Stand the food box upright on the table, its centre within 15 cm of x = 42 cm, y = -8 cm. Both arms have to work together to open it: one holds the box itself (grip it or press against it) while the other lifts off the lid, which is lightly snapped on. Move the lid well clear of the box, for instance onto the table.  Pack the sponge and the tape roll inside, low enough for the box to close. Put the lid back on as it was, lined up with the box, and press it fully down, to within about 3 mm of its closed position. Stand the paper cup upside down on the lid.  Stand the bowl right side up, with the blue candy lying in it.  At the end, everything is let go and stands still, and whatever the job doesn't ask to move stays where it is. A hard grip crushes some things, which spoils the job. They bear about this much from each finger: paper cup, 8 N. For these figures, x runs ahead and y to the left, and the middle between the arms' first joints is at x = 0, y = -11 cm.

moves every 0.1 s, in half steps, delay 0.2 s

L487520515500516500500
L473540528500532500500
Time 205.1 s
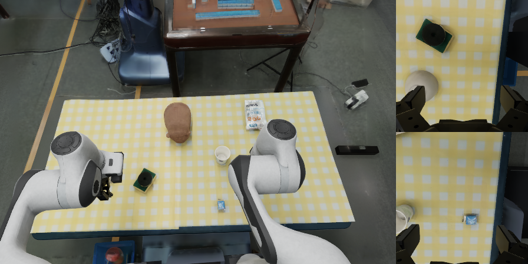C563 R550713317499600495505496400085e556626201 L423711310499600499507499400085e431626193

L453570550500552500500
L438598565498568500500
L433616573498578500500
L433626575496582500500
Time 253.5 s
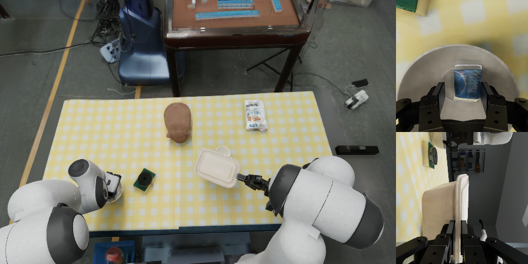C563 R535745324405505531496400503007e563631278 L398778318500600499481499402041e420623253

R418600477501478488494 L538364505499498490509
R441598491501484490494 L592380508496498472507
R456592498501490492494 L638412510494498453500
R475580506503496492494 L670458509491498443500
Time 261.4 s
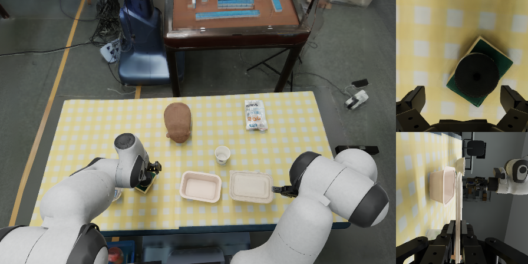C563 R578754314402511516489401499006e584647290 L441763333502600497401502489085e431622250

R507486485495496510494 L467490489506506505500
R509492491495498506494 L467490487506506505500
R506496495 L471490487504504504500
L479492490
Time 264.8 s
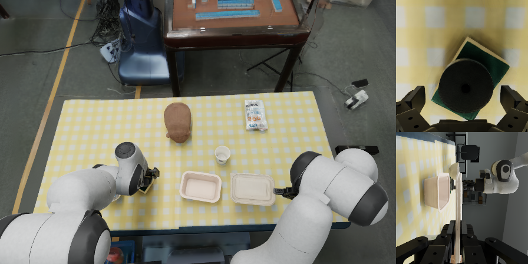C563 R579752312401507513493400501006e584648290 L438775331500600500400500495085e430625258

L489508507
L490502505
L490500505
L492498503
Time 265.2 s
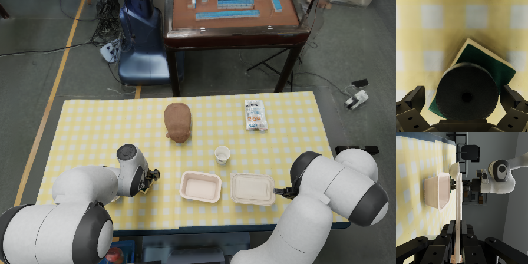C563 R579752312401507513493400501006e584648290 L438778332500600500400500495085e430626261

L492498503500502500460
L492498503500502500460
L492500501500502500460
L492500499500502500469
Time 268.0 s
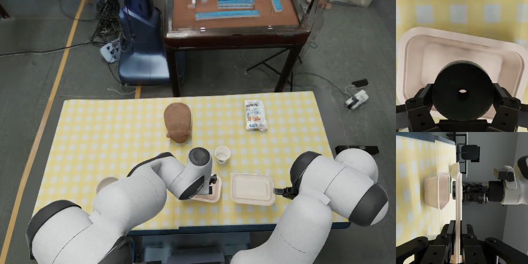C563 R579752312401507513493400501006e584648290 L501764323501600500400501498063e444625255

L505496494
L503498492
L503500492
L502500496
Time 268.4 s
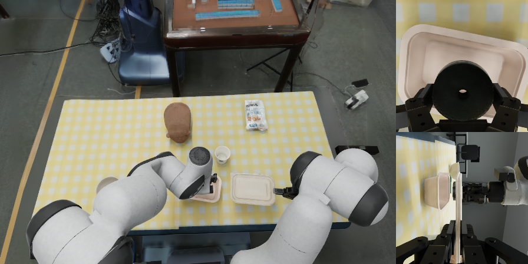C563 R579752312401507513493400501006e584648290 L502763323500600500400500496063e444625255

hold
hold
hold
hold
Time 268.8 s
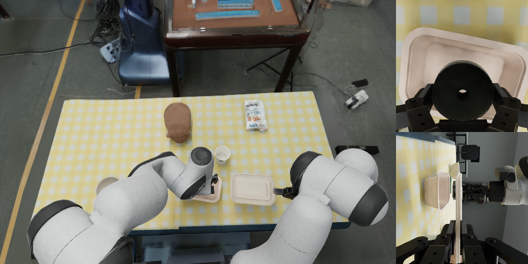C563 R579752312401507513493400501006e584648290 L502763322500600500400500495063e444625255

L499522506
L501544512
L503566514
L507580513
L511584511
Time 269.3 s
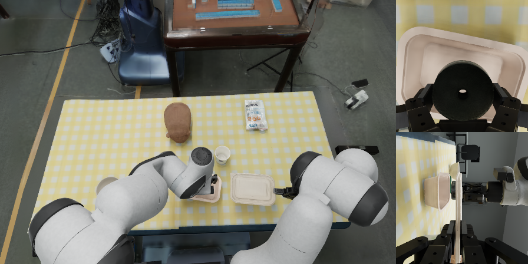C563 R579752312401507513493400501006e584648290 L501766323498600499400498496063e445627258

L513584509
L513564507503500494490
L513546509505500494490
L513528509505500494490
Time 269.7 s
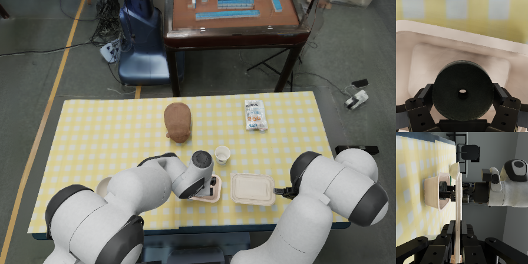C563 R579752312401507513493400501006e584648290 L501778323498600498400497496063e448631266

L511516509505500494490
L511508509505500494490
L509502507505500494490
L507500507504500496514
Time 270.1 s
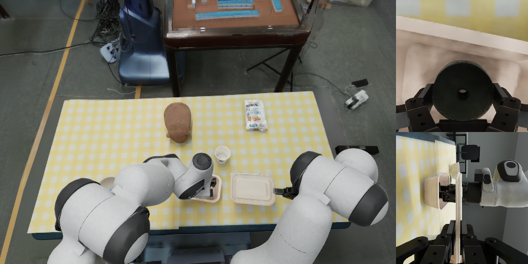C563 R579752312401507513493400501006e584648290 L501782323498600498400498496063e449633269

L507500507504500496513
L508500505504500496513
L508500505504500496507
L504466500
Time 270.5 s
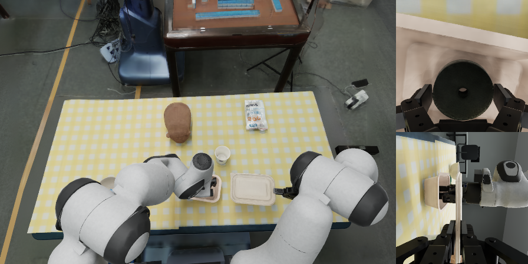C563 R579752312401507513493400501006e584648290 L502782324499600499400498496076e449634269

L500432498
L492386497
L482346494
L459356492498480502509
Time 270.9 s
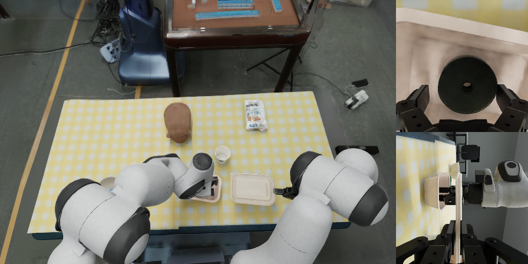C563 R579752312401507513493400501006e584648290 L504778325500600501400500495076e448631266

L441380491498462502509
L425424483496440502507
L418458477494426501500
L410482476492418499500
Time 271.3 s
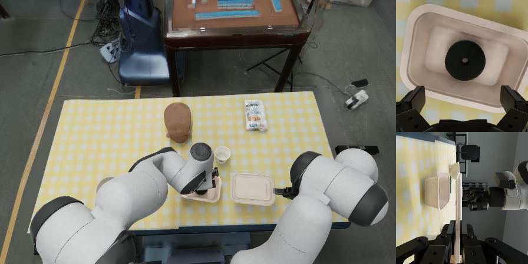C563 R579752312401507513493400501006e584648290 L500760329501600503402501481085e444625256

L408492478494414499500
L405494480494412499500
L409492482496412500500
L411490482496412498500
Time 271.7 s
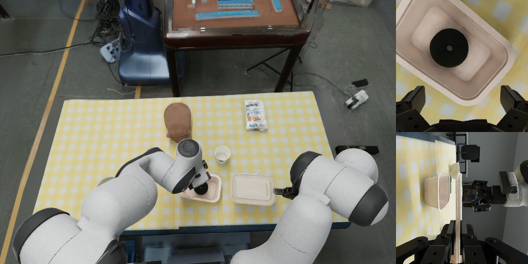C563 R579752312401507513493400501006e584648290 L489759329500600501418500442085e441623251

L413490484498410498500
L415490485498410498500
L415490485500410498500
L417490485500412498500
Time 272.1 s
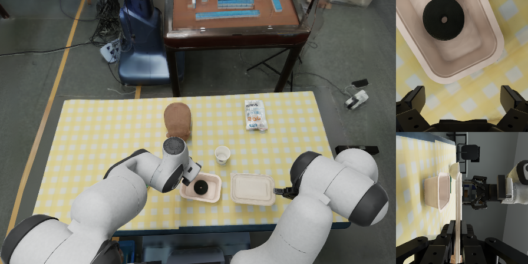C563 R579752312401507513493400501006e584648290 L477759330499600500452499412085e438622249

L417490487500412498500
L419490487500412496500
L419492487502410496500
L421492487502410496500
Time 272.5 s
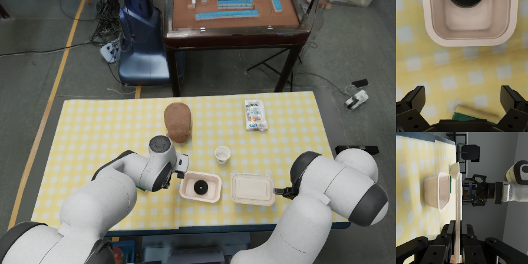C563 R579752312401507513493400501006e584648290 L465759331498600499494499400085e436621247

L421492485502410496500
L421492485500412496500
L423492487500412496500
L423492487500410496500
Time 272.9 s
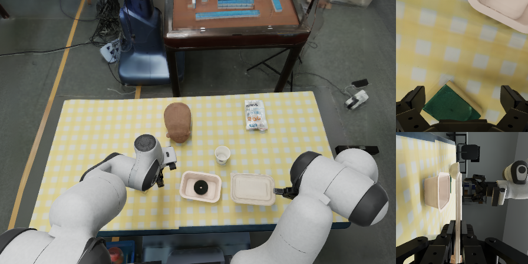C563 R579752312401507513493400501006e584648290 L453759333499600500538500407085e433621247

L425494487500410496500
L433502486502414496500
L439512487502418496500
L459526484500444496500
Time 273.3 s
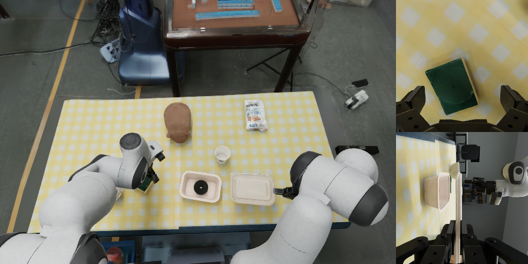C563 R579752312401507513493400501006e584648290 L441760334499600500574501433085e431621247

L473540484500468498500
L489536485498484498500
L497528486498492498500
L499516488
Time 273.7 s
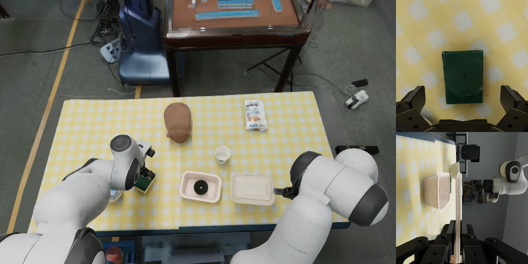C563 R579752312401507513493400501006e584648290 L436763334499600500587501451085e430621248

L497506490
L497500490
L497500492
L497500490
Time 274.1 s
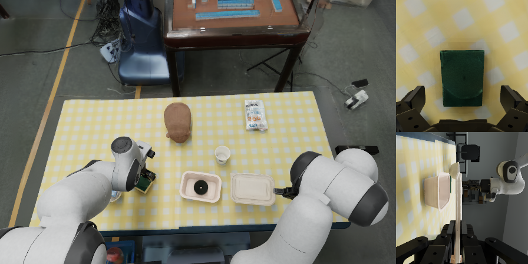C563 R579752312401507513493400501006e584648290 L436765333499600500588500453085e430622250

L499500490
L501498492
L503498494
L504496496
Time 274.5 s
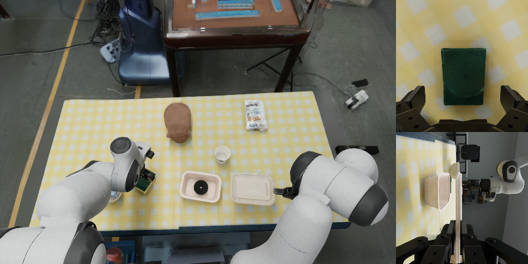C563 R579752312401507513493400501006e584648290 L435766332499600499588500453085e430622250

L504494498
L502494498
L500494500
L498496500
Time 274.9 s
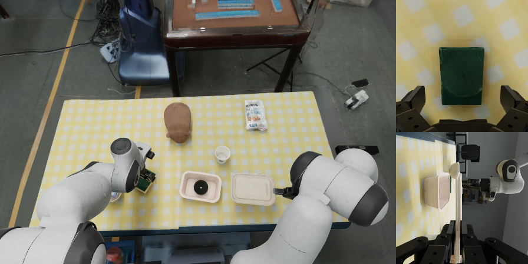C563 R579752312401507513493400501006e584648290 L436765332500600500589500453085e430622250

hold
hold
hold
hold
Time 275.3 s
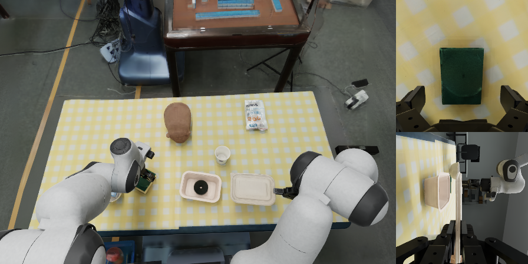C563 R579752312401507513493400501006e584648290 L436765332500600500589500454085e430622249

L498530502
L496560504
L495584506
L495604508
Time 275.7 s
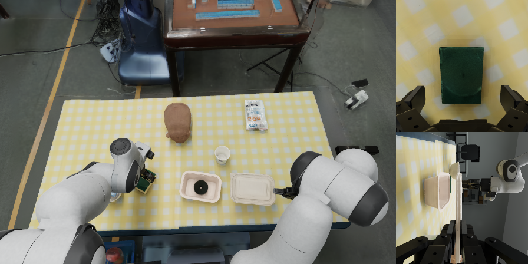C563 R579752312401507513493400501006e584648290 L436766332500600500588500453085e430622251

L495594510
L495576512
L497554516
L498538520
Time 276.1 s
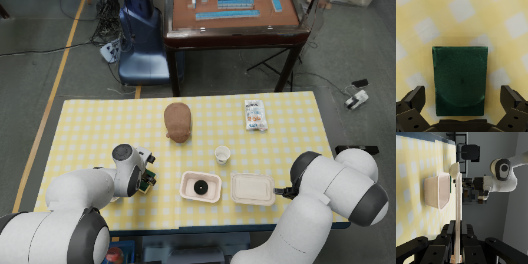C563 R579752312401507513493400501006e584648290 L436777330501600499589499454085e429625259

L498524522
L500520522
L500516520
L500516520
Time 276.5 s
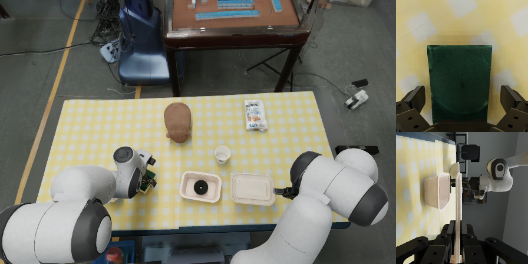C563 R579752312401507513493400501006e584648290 L435780330501600499589499453085e429627263

L500516520500502502473
L500516518500502502473
L501516516500502502476
L501514512500500502485
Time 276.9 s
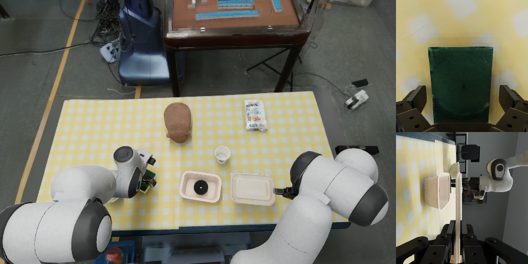C563 R579752312401507513493400501006e584648290 L435780331501600500588499452073e429627263

L501510506500498502494
L502506502
L502466498500502500500
L501428492500506500500
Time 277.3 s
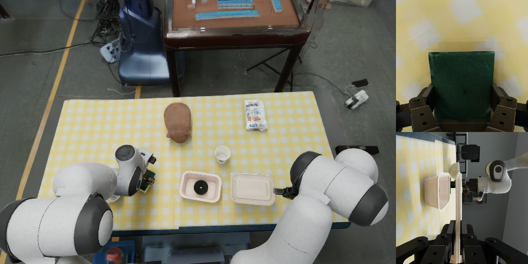C563 R579752312401507513493400501006e584648290 L435782333500600499588500453058e429628265

L511380489500524500500
L521338484500540500500
L567346472498562498500
L608372459498578498500
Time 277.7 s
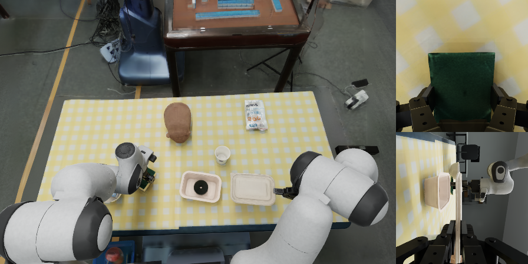C563 R579752312401507513493400501006e584648290 L436774335499600500584501446058e430626259

L647416447498584498500
L670456438496586498500
L672478437494584497500
L668488438492582499500
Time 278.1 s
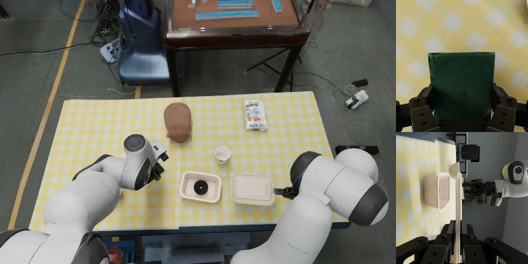C563 R579752312401507513493400501006e584648290 L455759334499600503557503418058e434621247

L661486448492582499500
L660486458494582499500
L652490465494580501500
L641494468494576501500
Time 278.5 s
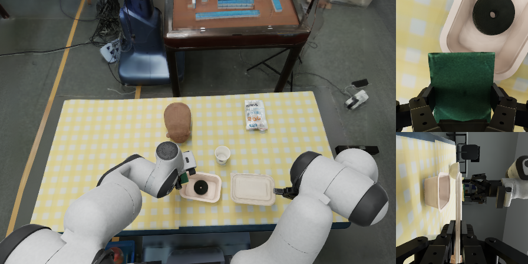C563 R579752312401507513493400501006e584648290 L482758326500600503519503402058e439621246

L598510476494556503500
L558526485494538503500
L519524494494522503500
L496516498494514503500
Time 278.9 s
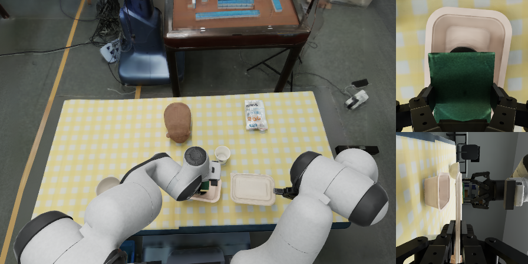C563 R579752312401507513493400501006e584648290 L502759322501600503490503401058e443623250

L492502499496510502500
L490492501498508502500
L490488501500506502500
L488488499500506502500
